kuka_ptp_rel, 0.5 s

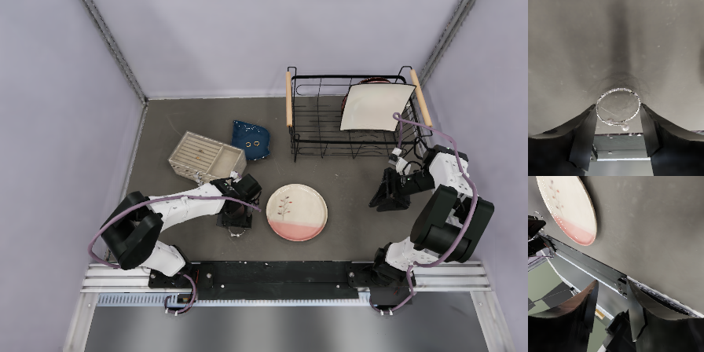R joints -27 85 57 -73 -36 -21, 189 -299 119, 10 61 -79, -14 -78 -62, 37. L joints -48 84 45 -43 -9 -41, 157 137 34, 19 0 -98, -11 -99 -2, 55. Camera -160 18 946, 48 3 -88, 0 -100 -3

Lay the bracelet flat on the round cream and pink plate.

R: GRIP(38.3)
L: PTP_REL {A1 -0.14, A2 0.02, A3 0.22, A4 -0.10, A5 -0.08, A6 -0.56}
L: GRIP(38.3)
